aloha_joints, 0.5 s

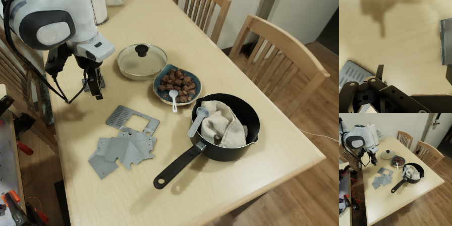R joints 25 20 -1 -152 5 173 32, 375 165 55, 1 1 -100, 19 98 1, 87. Camera 372 -392 586, 27 55 -79, 92 -40 4
[0.437, 0.347, -0.011, -2.658, 0.079, 3.019, 0.556, 0.99]

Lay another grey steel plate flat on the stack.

[-0.222, 0.294, 0.217, -2.788, 0.276, 3.103, 0.194, 1.00]
